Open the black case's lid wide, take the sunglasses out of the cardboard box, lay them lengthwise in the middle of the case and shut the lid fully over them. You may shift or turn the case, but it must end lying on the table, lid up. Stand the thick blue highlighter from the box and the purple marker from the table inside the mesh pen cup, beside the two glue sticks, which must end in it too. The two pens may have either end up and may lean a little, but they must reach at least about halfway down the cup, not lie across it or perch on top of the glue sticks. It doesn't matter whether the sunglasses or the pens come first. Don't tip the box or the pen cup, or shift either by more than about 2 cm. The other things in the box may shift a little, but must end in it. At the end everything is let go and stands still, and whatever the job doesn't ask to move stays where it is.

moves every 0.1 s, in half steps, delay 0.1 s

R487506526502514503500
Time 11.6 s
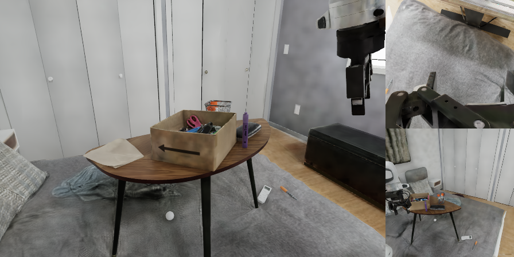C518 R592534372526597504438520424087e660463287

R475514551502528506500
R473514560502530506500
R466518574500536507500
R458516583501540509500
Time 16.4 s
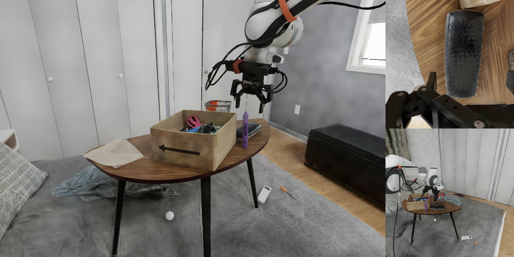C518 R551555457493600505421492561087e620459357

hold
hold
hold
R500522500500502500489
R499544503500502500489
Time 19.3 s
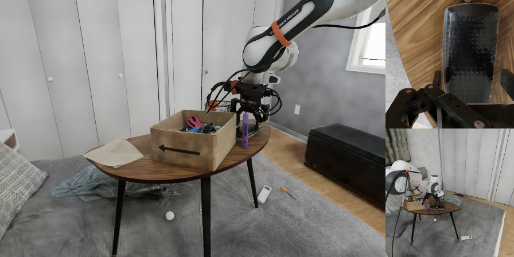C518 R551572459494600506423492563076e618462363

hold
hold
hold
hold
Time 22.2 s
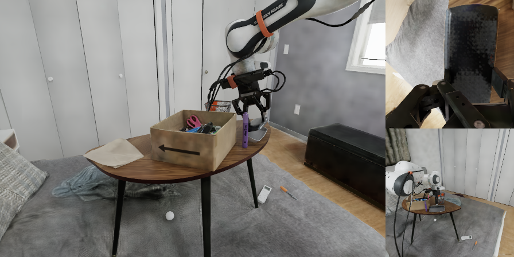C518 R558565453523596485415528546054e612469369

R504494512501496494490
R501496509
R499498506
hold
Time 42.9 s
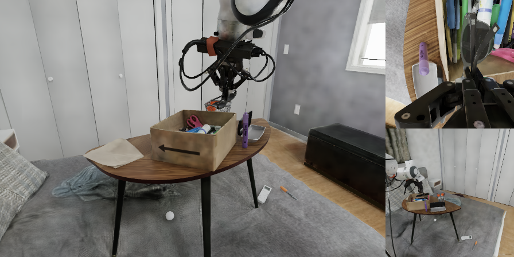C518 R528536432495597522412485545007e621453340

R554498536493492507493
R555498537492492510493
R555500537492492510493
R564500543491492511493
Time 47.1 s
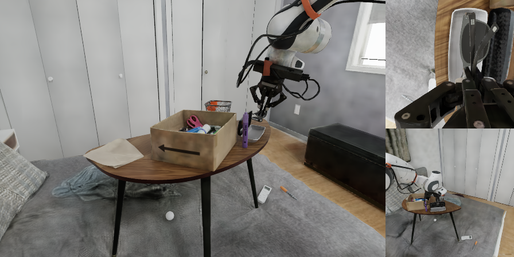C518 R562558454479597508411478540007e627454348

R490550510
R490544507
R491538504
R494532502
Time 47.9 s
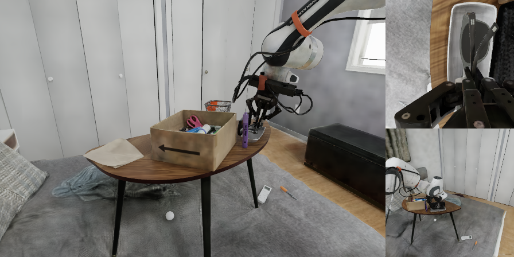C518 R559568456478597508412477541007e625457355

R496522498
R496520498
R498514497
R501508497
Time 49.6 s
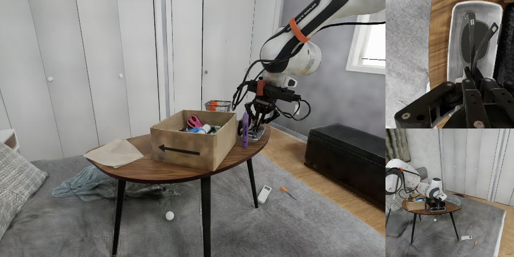C518 R558572456479597509411477540007e624458356

hold
hold
hold
R500500500499500498514
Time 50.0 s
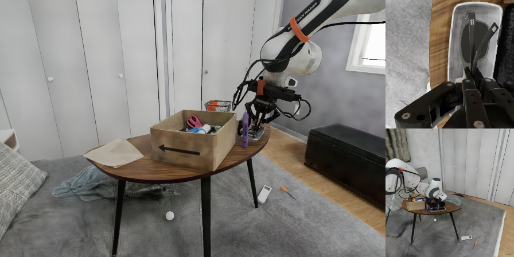C518 R559572456479597509411477540007e624458355

R500500500499500498508
R500500500499500498508
hold
R502488499
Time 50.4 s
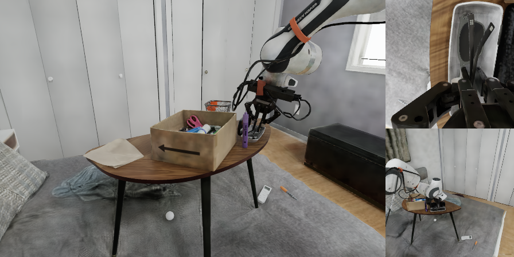C518 R559572456480597510411478540014e624457355

R505474497
R507458495
R507446495
R501428497495502493500
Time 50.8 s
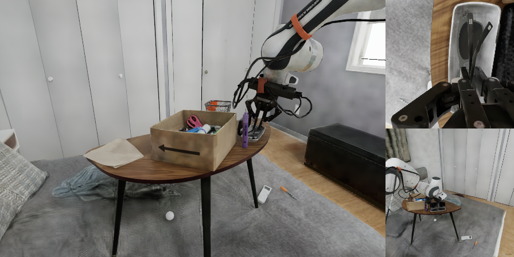C518 R559569456480598510411478540015e624457354

R493414500492506488500
R482402505490508482500
R474396508489508481500
R478426510491506487500
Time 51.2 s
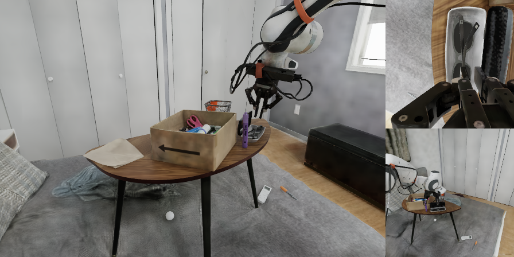C518 R559556455487599508411485543015e625455350

R484460511493504493500
R492492513
R496508512
R495512511
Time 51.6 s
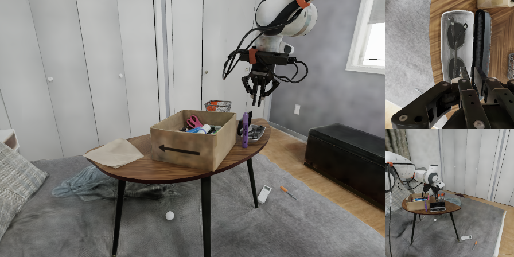C518 R558548455491599506412489546015e624455350

R492510510
R492506510
R493504507
R495500503
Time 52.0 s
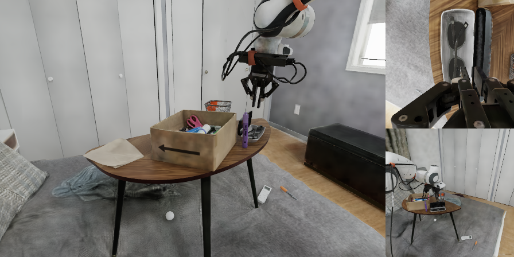C518 R557549456491600504412490546015e624456352

hold
hold
hold
hold
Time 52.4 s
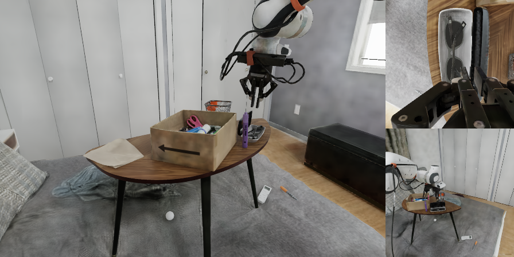C518 R557549456491600504412490546015e623457353

hold
hold
hold
hold
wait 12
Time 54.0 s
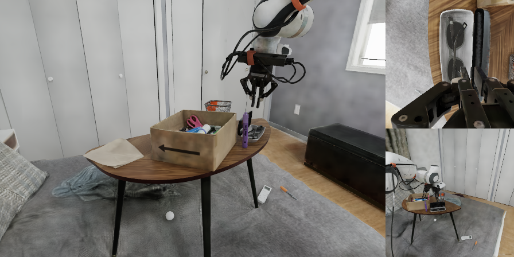C518 R557549456491600504411491546015e623456352

hold
R476508514499500496485
R452516526496500491485
R431524538494500487487
R413530550491502484500
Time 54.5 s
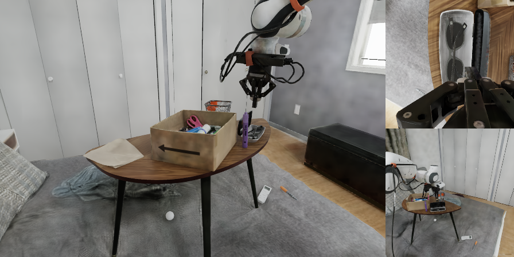C518 R555549456494600504411493544001e622457354

R425540550492504488500
R441548545493504493500
R471544532495506496500
R495534521496506498500
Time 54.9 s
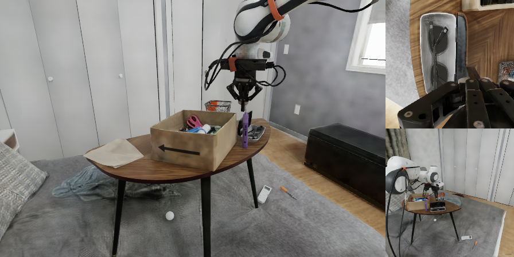C518 R546554459499600501410499544000e616463362

R515518507
R528504498
R539504490
R548506481
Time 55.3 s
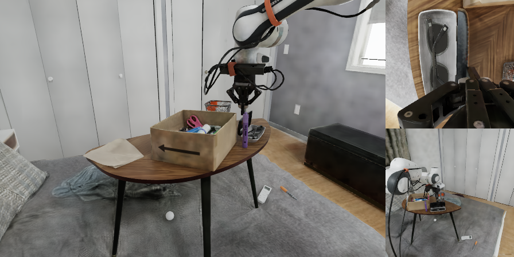C518 R548557460500600500411500545000e616464364

R549512476
R547520477
R543532478
R537540479
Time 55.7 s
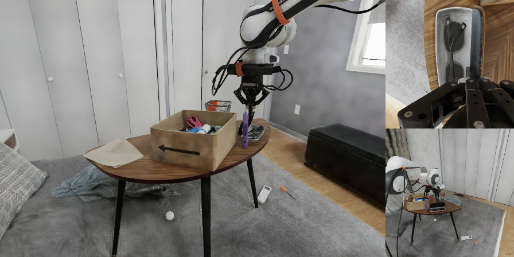C518 R554557457502600500411502546000e619461361

R526538485
R515538490
R507534495
R503530498
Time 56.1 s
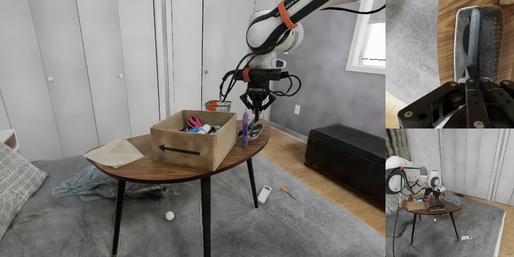C518 R559562455502600499411502546000e620460359

R500524500
R498522504
R498520504
R497522507
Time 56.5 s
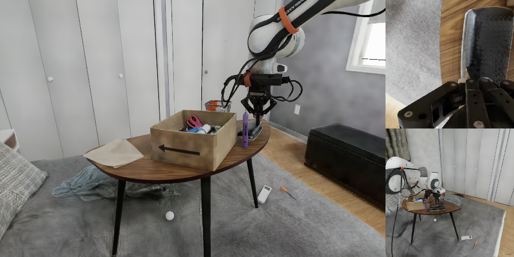C518 R560565454502600499411502546000e620460359

R497522507
R496516508
R496512508
R494508509
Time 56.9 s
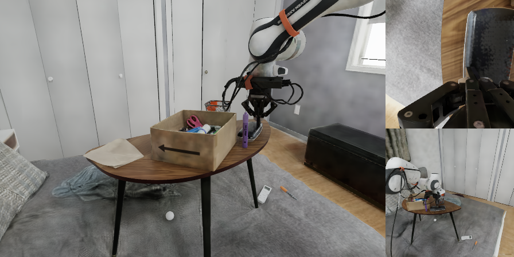C518 R560567453502600499411502546000e620460359

R495508511
R495508511
R495508511
R494506509
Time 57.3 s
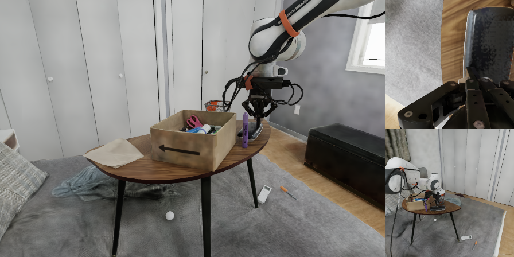C518 R560567454502600500411502546000e620460359

R493506505
R492504503
R494504502
R496502501
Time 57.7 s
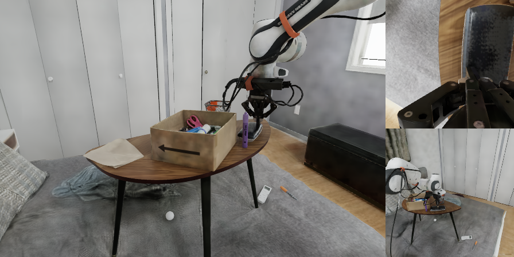C518 R560568454500600500411500546000e620460359

hold
hold
hold
hold
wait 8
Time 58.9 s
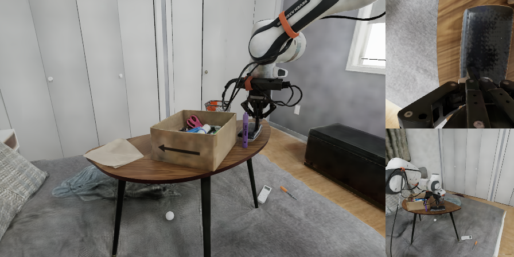C518 R559568455500600500411500546000e620460359

hold
R496456488503488498540
R491412477507478500540
R487376463512468499540
R489356449513462498537
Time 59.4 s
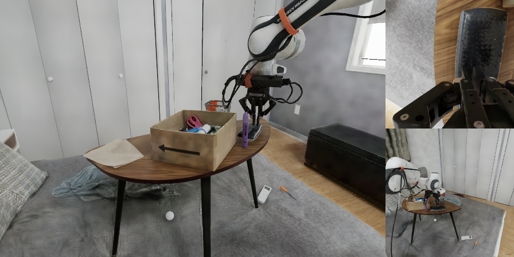C518 R557563455499600502408498540015e621459357

R492374440516458499528
R494400436516454499519
R499436435518452497510
R503462434518450497500
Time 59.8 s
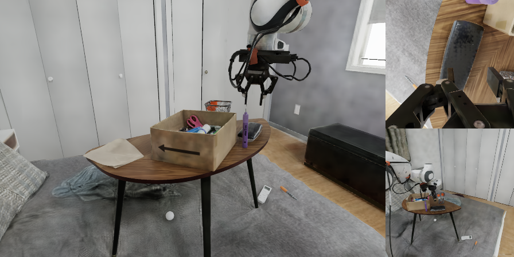C518 R553544449497599510402495519047e624454346

R503478437519450499500
R502484440520450501500
R501488441520450501500
R499490440523450501500
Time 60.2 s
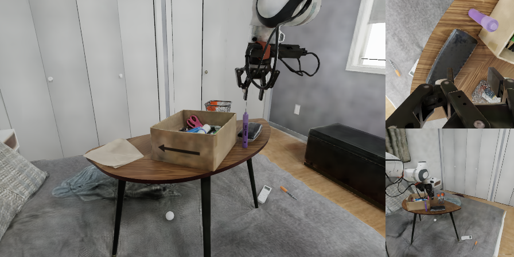C518 R550540442493598516400494493048e627452337

R498490441523450501500
R499492440523450501500
R501492441521454502500
R502494447518458502500
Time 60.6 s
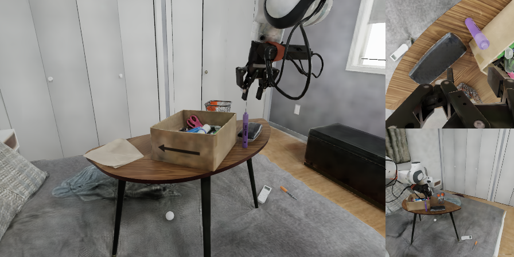C518 R547538435487597523406495467048e630451330

R505494455516464501500
R510496469513476501500
R511498473511482502500
R510498476511482502500
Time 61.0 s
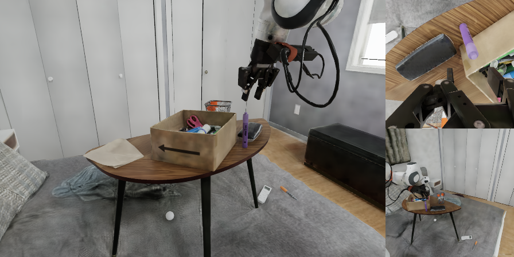C518 R546537430482595526413497452048e633450324

R507498475511480502500
R506496474511478502500
R506496474511480502500
R508498477510486500500
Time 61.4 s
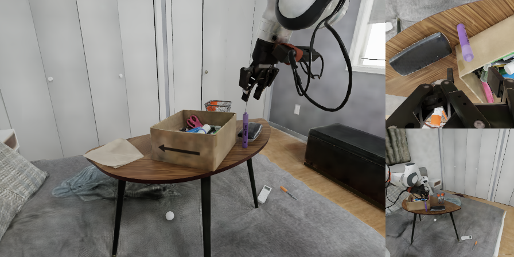C518 R545537428479594527418498443048e634450322

R512498482508492502500
R513500486506496501500
R513500491
R512500492
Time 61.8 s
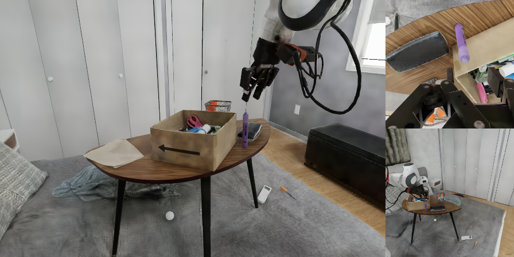C518 R544536427478593528420500440048e635450320

R512500492
R512500492
R508500494
R505498497
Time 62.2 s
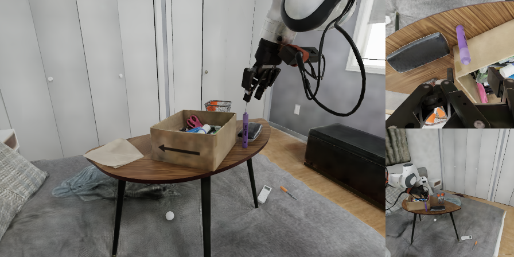C518 R546537426478593529421500439048e636450319

hold
hold
hold
hold
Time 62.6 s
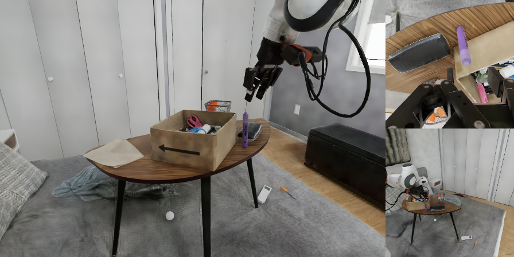C518 R546536425477593530421500439048e636450317

hold
hold
hold
hold
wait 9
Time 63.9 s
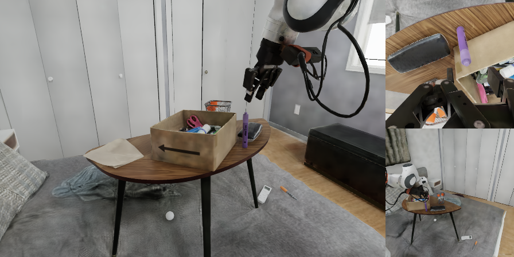C518 R546536426477593530421500439048e636450318

hold
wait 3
R495524506500492500500
R487544514500486500500
R484558519500482500500
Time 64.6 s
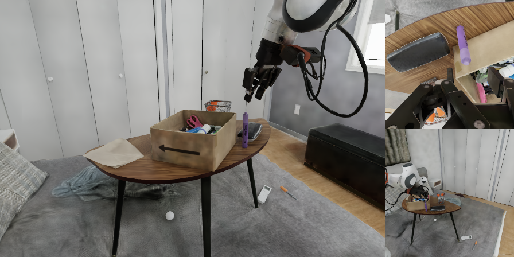C518 R546537426477593530422500438048e636450319

R487548514500488500500
R490544510500492500500
R492536506
R491530504
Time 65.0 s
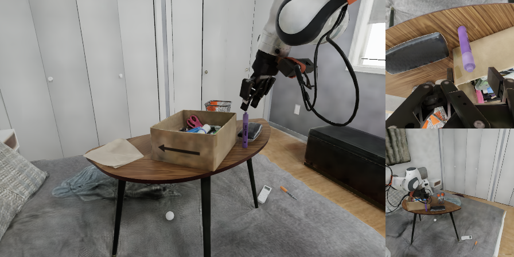C518 R544544429475593528426500433048e633450324

R494522502
R496520501
R498518501
R498520501
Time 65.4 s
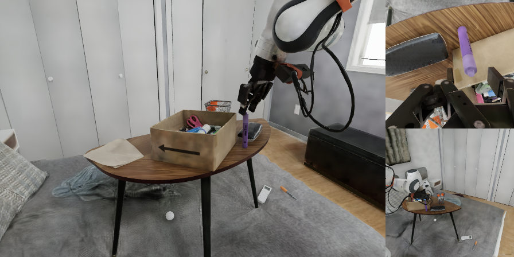C518 R542548430475593527426500433048e631450327

R497522502
R497522502
R498520501
R499512498
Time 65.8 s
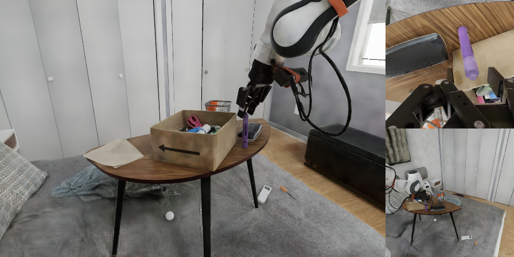C518 R542550431475593527426499433048e630450329

R501508497
R502502496
R502502496
R502502496
R502502496
R504502495
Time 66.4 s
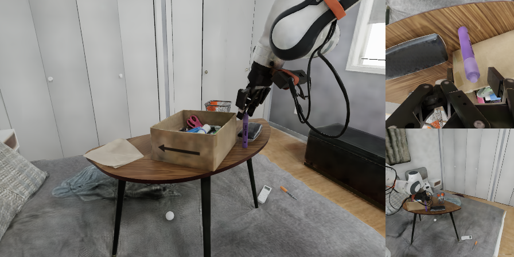C518 R541551431474593527426499433048e630451329

R505502497
R505502497
R505500497
R505498497
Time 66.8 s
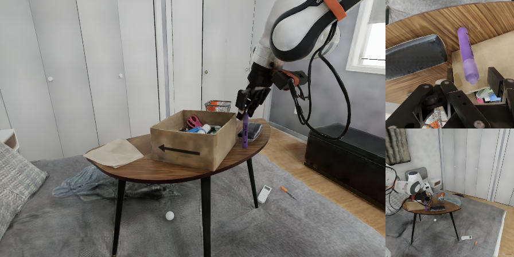C518 R541552431474593527426500433048e630451329

R503496498
R503496498
R502496499
hold
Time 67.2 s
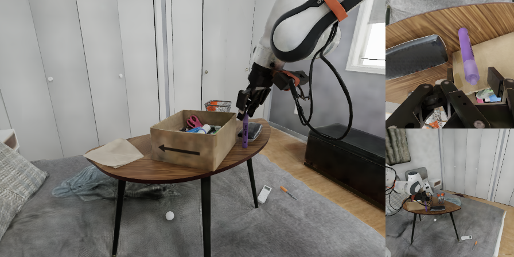C518 R541552430475593528427500432048e630451329

hold
hold
hold
hold
R500500500500502500460
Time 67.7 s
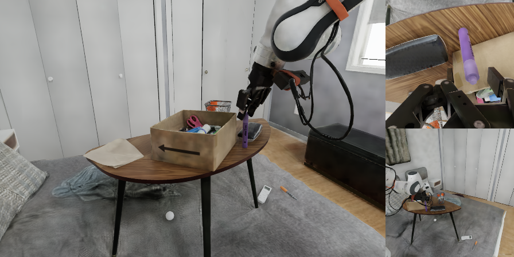C518 R542551430475593528426500432048e630451329

R500500500500500500460
R500500500500500500460
R500500500500500500464
R500474500500500500473
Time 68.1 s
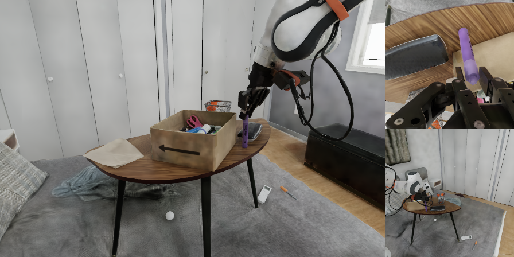C518 R542551430475593528426500433022e630450329

R500448500500500500482
R500404500499500498482
R502370499497500499482
R498348511
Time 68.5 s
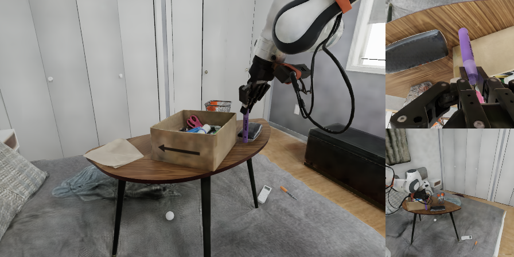C518 R542545430475592529426501433017e632450326

R498342521496504501490
R490376546496508501490
R485414569494512502490
R481446589494514502490
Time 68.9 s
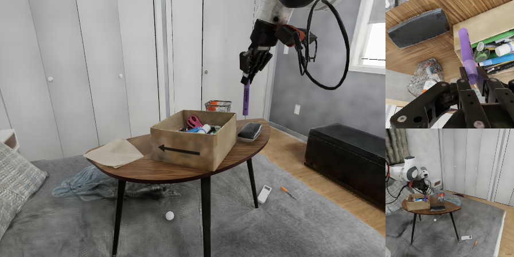C518 R542522433474592530424501435017e634450322

R478478605493514500490
R475496615491516501490
R471504620491516501490
R474508593493512500490
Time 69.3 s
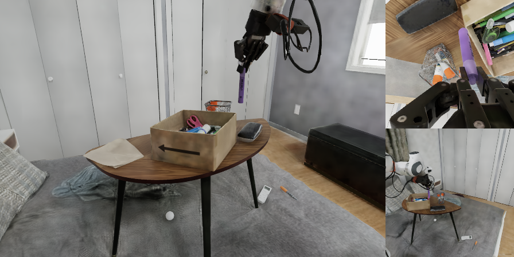C518 R540517444475592532419498441017e631451329

R474506593493512500490
R476504595493512500490
R475502605494514502490
R480504587494510502490
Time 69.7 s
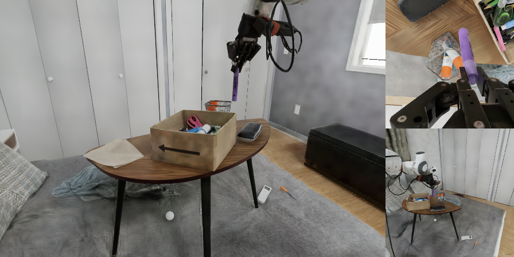C518 R538517456476592532416497446017e626452339

R479508590493512500490
R478508595493514500490
R476506602494514502490
R478508588494512502490
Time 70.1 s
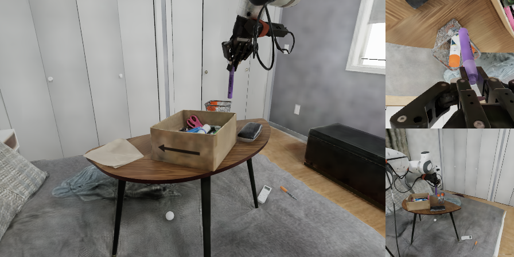C518 R536517467477592533412495452017e621455348

R481510581494510502490
R482510573494508499490
R485508566494508499490
R486510561494506499490
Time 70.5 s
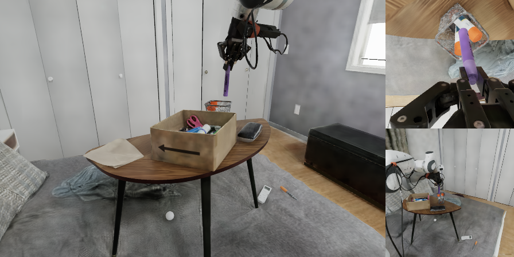C518 R534517477477592533410493457017e617459356

R488510552494506499490
R490512546494504499490
R491512540
R492512537497504499490
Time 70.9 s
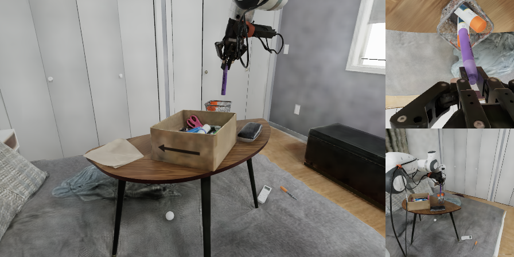C518 R533516483478592533409492460017e615462361

R492512535
R492512535
R495512528
R496514522
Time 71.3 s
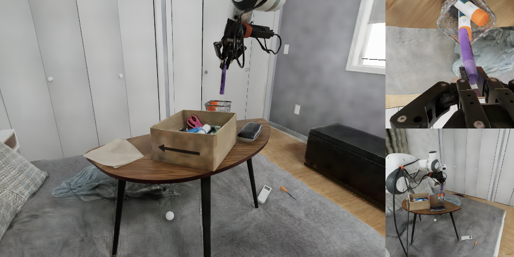C518 R532516486478591534408492461017e614464364

R497514517
R497514514
R498514511
R498514511
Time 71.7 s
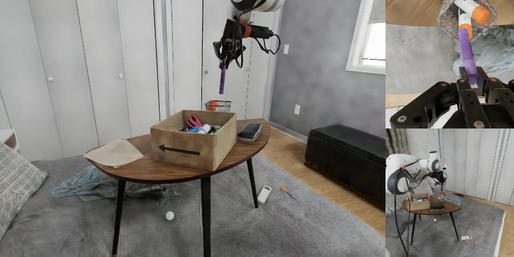C518 R532516487478592534408492462017e613465365

R498512511
R498508508
R499504506
hold
